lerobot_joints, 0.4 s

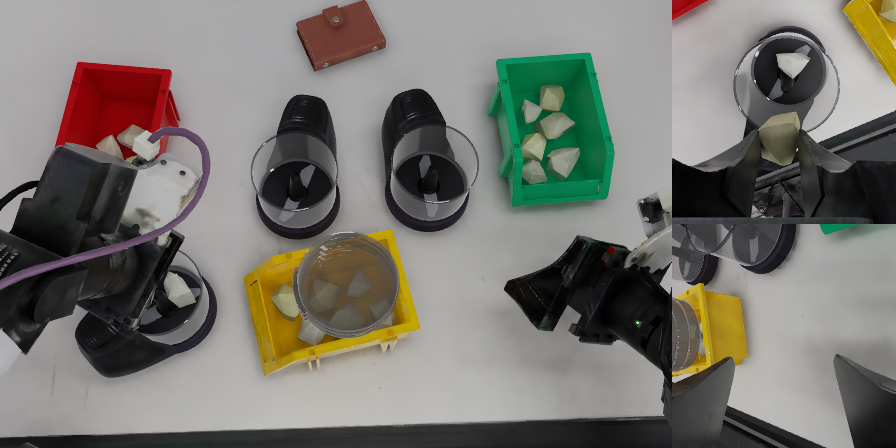R joints 3 39 20 -19 -24 25, 218 -212 105, 70 44 -56, 6 -82 -56, 85. L joints -25 65 56 -56 -1 5, 209 219 148, 36 -15 -92, -49 -87 -6, 32. Camera -1 13 868, 36 0 -93, -1 -100 0
{"right_j1.pos": 3.1, "right_j2.pos": 38.9, "right_j3.pos": 19.6, "right_j4.pos": -19.4, "right_j5.pos": -23.8, "right_j6.pos": 25.3, "right_grip.pos": 100, "left_j1.pos": -25.1, "left_j2.pos": 64.7, "left_j3.pos": 55.9, "left_j4.pos": -56.2, "left_j5.pos": -0.8, "left_j6.pos": 5.5, "left_grip.pos": 37}

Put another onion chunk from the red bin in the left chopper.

{"right_j1.pos": 3.1, "right_j2.pos": 38.9, "right_j3.pos": 19.6, "right_j4.pos": -19.4, "right_j5.pos": -23.8, "right_j6.pos": 25.3, "right_grip.pos": 100, "left_j1.pos": -25.7, "left_j2.pos": 66.0, "left_j3.pos": 56.5, "left_j4.pos": -56.4, "left_j5.pos": -0.6, "left_j6.pos": 4.4, "left_grip.pos": 32}
